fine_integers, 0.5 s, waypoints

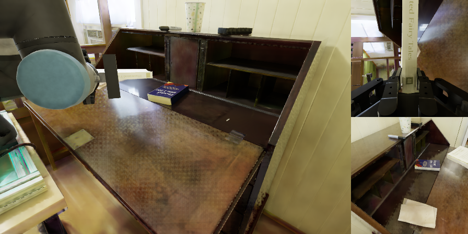R 266 -157 152, 48 84 -24, -12 -21 -97, 22. Camera 70 -665 294, 65 59 -47, 68 -73 2
26555,-15657,15196,-17669,4722,-3622,2244

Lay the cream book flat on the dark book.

41694,-13823,10356,-18087,6772,-4538,32
